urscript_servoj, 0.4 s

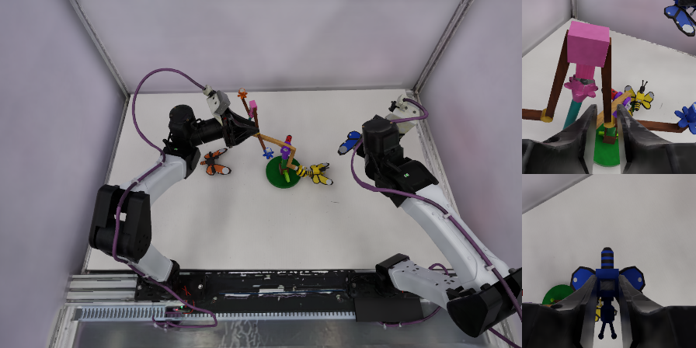R joints 25 62 62 -30 37 36, 327 -244 281, 88 -24 -41, -36 -89 -27, 21. L joints -15 93 57 36 55 -8, 384 57 263, 34 -94 1, -93 -34 14, 19. Camera -150 17 968, 48 2 -88, -1 -100 -3
servoj([0.4388, 1.0875, 1.0819, -0.5175, 0.6406, 0.6268]) # right
rq_move(194) # right
servoj([-0.2677, 1.6152, 1.0001, 0.6257, 0.9549, -0.1341]) # left
rq_move(200) # left

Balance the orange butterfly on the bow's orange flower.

rq_move(255) # right
servoj([-0.1442, 1.5056, 0.9061, 0.5625, 1.0683, -0.0888]) # left
rq_move(157) # left
